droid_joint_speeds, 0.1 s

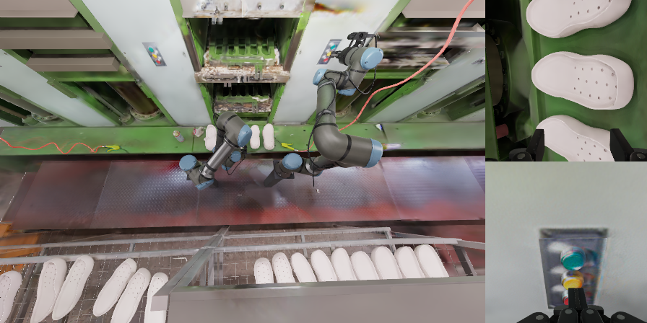R joints -104 -82 -99 -29 103 -7, 574 -581 838, 88 -1 -47, 0 -100 1, 2. L joints -140 -146 -142 52 123 53, 290 29 204, 71 -4 -71, -70 5 -71, 63. Camera -302 -1 1396, 32 -1 -95, -2 -100 1

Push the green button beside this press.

[0.03, -0.09, 0.07, 0.02, -0.03, 0.02, 0.98, 0.00, 0.00, 0.00, 0.00, 0.00, 0.00, 0.29]
